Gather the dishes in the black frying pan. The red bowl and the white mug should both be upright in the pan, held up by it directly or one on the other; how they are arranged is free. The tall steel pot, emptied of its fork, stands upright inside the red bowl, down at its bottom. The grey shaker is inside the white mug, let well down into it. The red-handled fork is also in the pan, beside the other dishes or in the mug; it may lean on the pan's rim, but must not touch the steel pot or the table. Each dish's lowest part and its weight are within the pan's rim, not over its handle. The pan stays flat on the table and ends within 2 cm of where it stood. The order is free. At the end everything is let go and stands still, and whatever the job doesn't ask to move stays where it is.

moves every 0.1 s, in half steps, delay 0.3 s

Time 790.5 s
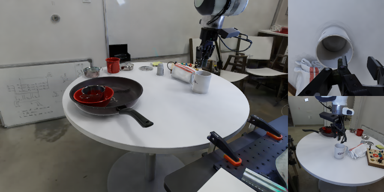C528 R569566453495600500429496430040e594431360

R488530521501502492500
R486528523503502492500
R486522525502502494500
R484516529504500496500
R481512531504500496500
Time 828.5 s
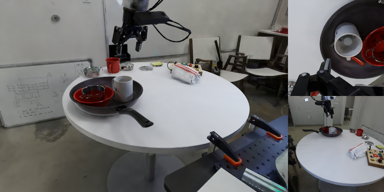C528 R485547427485597517426500433088e572428347

hold
hold
hold
hold
hold
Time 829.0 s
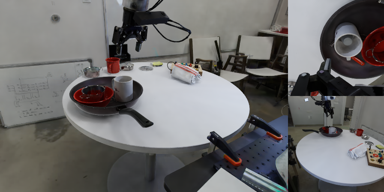C528 R485547427485597517426500433088e572428347

hold
hold
hold
hold
hold
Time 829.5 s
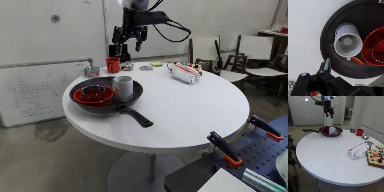C528 R485547427485597517426500433088e572428347

hold
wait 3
R498498502
R498498504
R498498502
done
